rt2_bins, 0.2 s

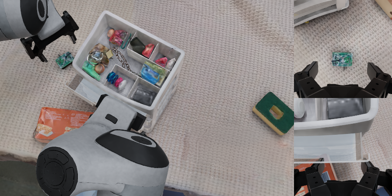R 265 65 143, 43 -16 -89, -35 -94 -1, 65. L 462 301 82, -9 -10 -99, -75 67 0, 85. Camera 108 -8 854, 32 6 -95, 17 -98 0

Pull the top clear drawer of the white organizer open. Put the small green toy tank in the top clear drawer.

0 128 128 128 128 128 128 105 128 128 121 127 127 128 30
